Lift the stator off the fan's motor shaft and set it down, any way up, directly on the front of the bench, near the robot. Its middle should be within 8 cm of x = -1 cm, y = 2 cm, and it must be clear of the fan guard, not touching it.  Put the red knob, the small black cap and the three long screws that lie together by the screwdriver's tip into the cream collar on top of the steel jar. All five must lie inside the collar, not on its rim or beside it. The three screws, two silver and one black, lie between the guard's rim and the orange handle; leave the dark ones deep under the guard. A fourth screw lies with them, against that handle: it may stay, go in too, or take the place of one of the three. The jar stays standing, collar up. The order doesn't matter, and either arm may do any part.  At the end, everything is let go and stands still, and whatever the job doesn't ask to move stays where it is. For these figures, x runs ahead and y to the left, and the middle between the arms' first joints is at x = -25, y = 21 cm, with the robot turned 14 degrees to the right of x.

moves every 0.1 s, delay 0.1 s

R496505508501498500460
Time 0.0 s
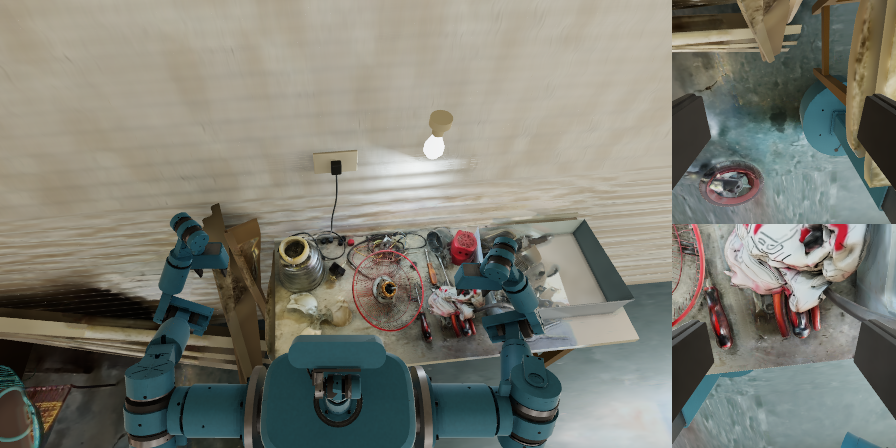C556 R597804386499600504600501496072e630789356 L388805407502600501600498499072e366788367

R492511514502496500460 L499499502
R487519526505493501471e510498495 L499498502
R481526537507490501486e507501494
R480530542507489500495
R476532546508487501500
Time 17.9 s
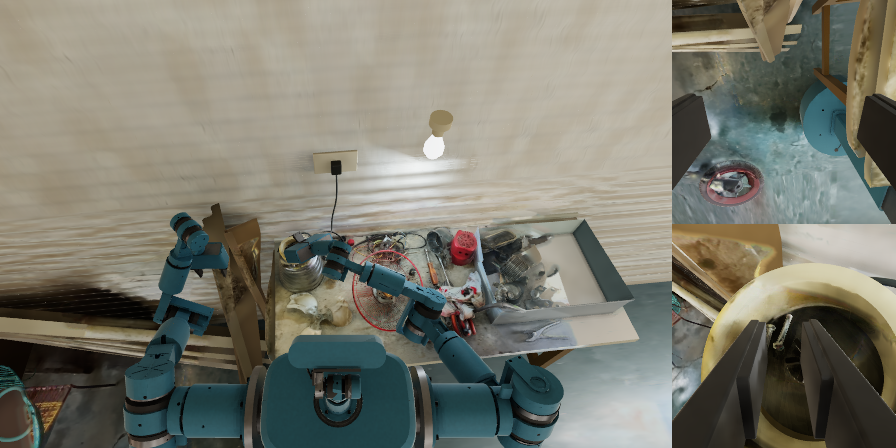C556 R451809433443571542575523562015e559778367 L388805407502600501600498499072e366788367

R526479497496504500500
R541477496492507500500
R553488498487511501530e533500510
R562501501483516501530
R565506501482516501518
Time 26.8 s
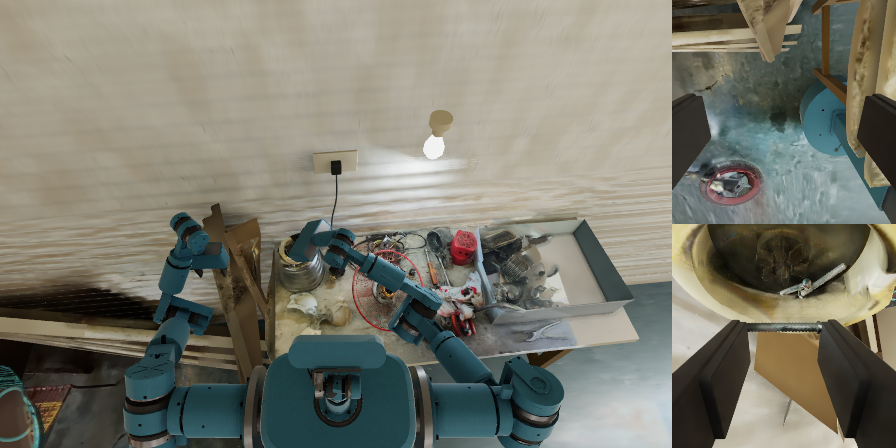C556 R449805435438570535456506411034e554776366 L388805407502600501600498499072e366788367

hold
hold
hold
R500499500500501500514
R500498500500501500509
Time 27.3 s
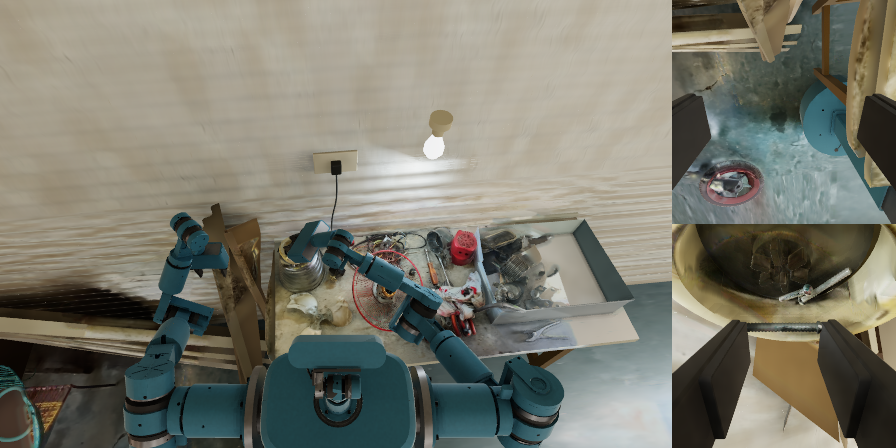C556 R448806436439570535455505411042e555776367 L388805407502600501600498499072e366788367

R505491498
R509483497
R524480496501497499500e527493514
R538478496501494498500e539494517
R554490500502490496507
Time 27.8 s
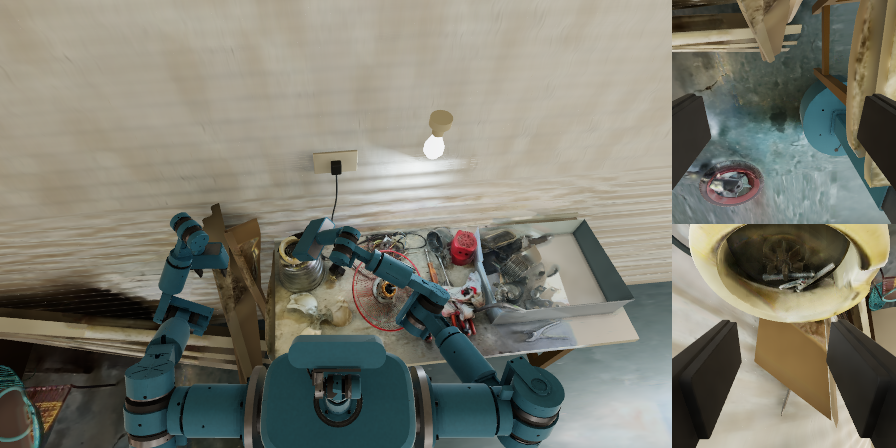C556 R458798433439572533460507409044e564775370 L388805407502600501600498499072e366788367

R561505499502486495507
R563509500501486495500
R563509499501486495500
R563509500501486495500e537509498
R563510499501486495500e531510496
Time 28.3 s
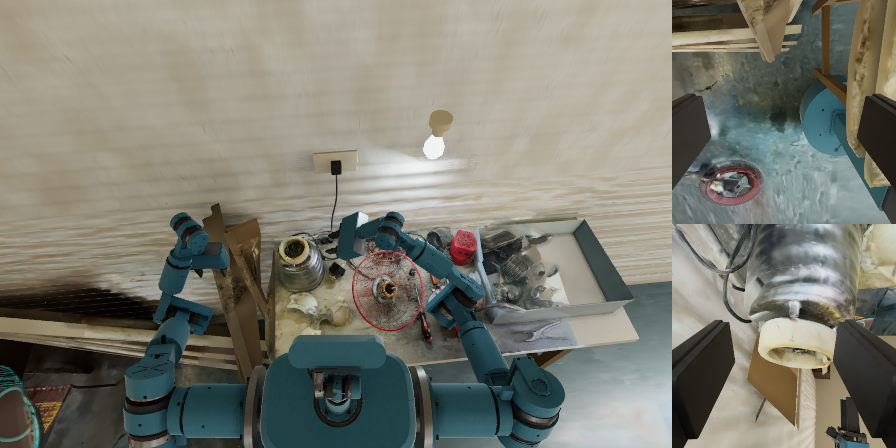C556 R491801431439577517489514402050e589776374 L388805407502600501600498499072e366788367

R561508498501486495500
R563510499501486494500
R563509498502485495500
R562509499502486495500e524502496
R562509499501486494500e519502496
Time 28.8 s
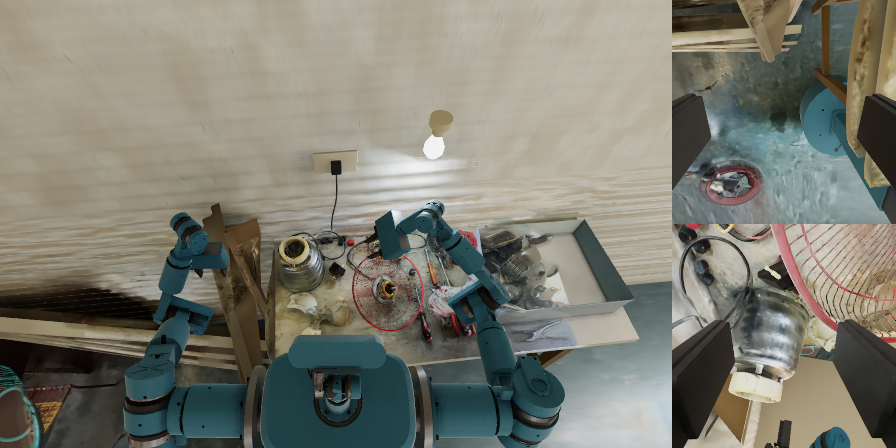C556 R525806428444583501521516404050e605776372 L388805407502600501600498499072e366788367

R560508498501486495500
R560515499501485495500
R560519501502484494500
R552530505502483493500
R544540508502481493500e492497504
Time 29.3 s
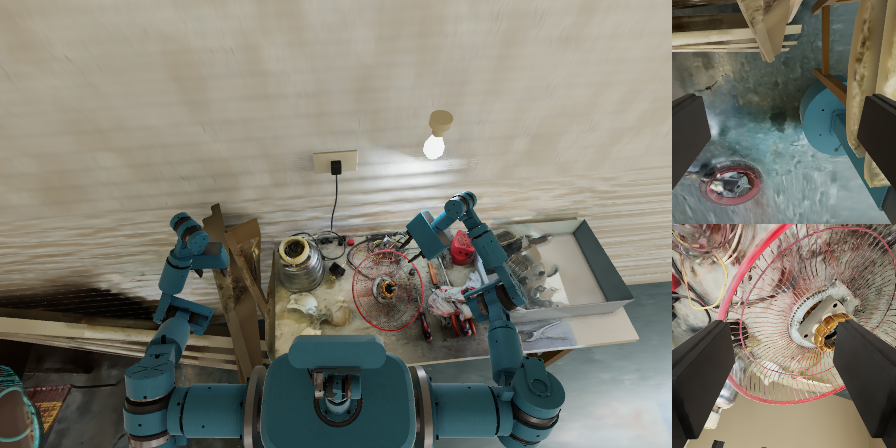C556 R556816428455589488553515416050e613774372 L388805407502600501600498499072e366788367

R531546510501482493500e478499506
R519552512501483493500
R507546506501488495500
R501539500500494497500
R497528498500497499500
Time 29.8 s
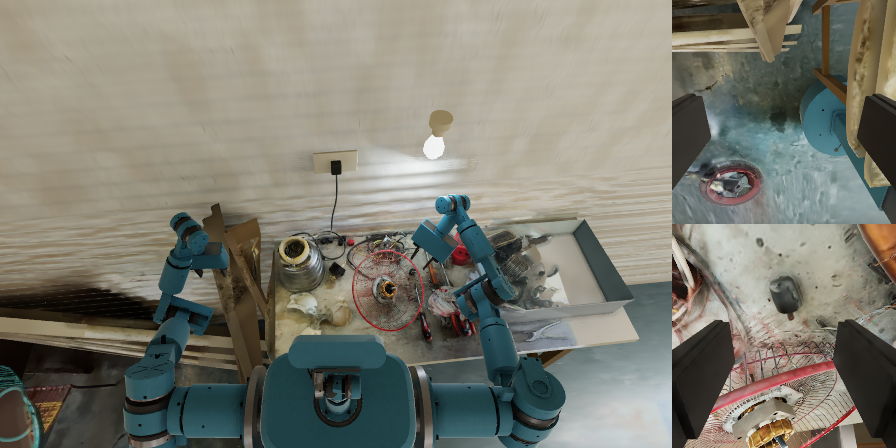C556 R566841432468593480575511434050e605773374 L388805407502600501600498499072e366788367

R495520495
R497510497
R500502499
hold
hold
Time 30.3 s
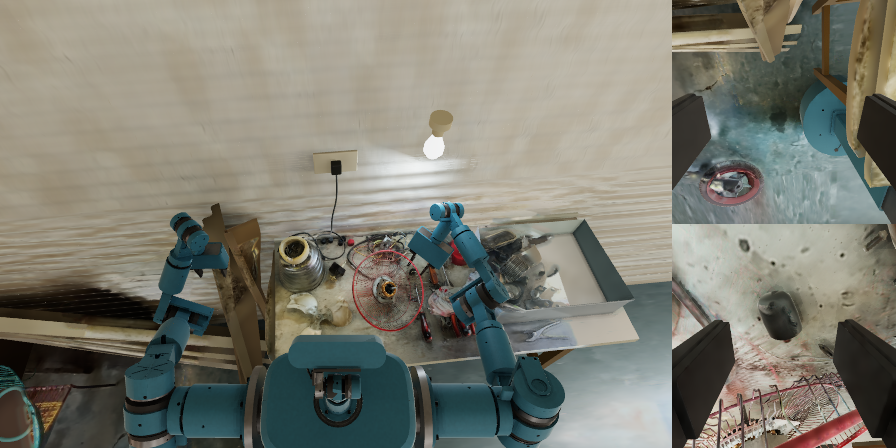C556 R564846430469593479575511435050e602776373 L388805407502600501600498499072e366788367

R499507500500500499490
R498513501500500499490
R497513500
R498511500
R498508499
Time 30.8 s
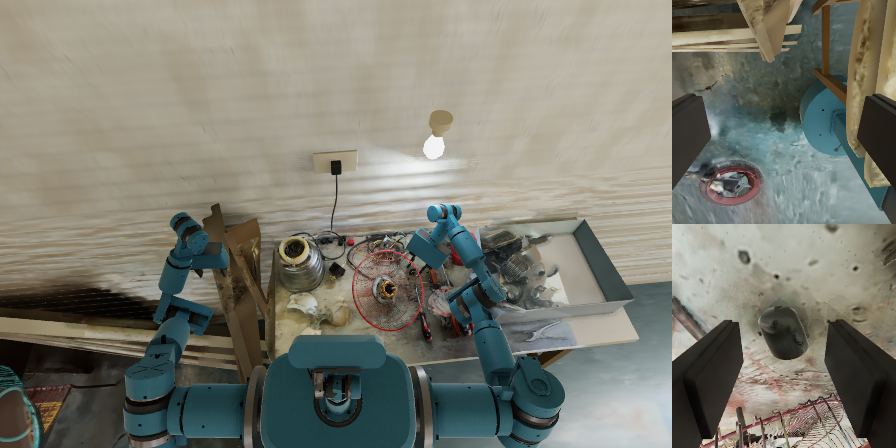C556 R563851431469593479575510435041e600776373 L388805407502600501600498499072e366788367

R498506498
R499503499500500500477
R500500500500500500477
R500500500500500500488
R500500500500500500493
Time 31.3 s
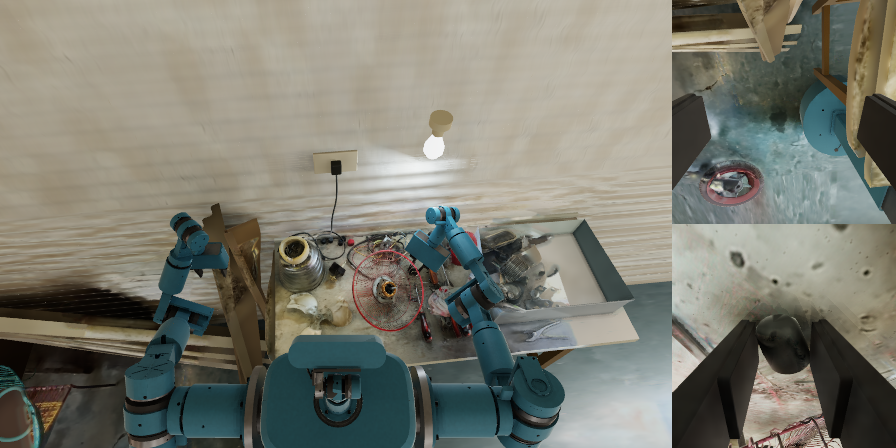C556 R563852431469593479575510435026e599776374 L388805407502600501600498499072e366788367

R500500500500500500493
R500500500500500500493
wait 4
R503492502500500500506
R506483504
R507474506
R508468506
R504456506504496500500
